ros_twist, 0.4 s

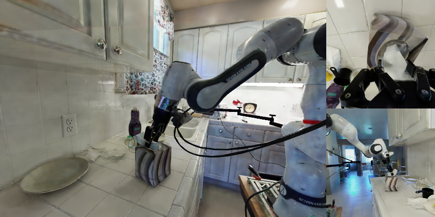R 594 56 148, 33 -9 -94, 27 96 0, 54. Camera 434 567 383, 22 -96 -16, -97 -22 3

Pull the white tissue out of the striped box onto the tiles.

twist: {linear: {x: 0.000, y: 0.000, z: 0.000}, angular: {x: 0.00, y: 0.00, z: 0.00}}
gripper: {position: 0.000}
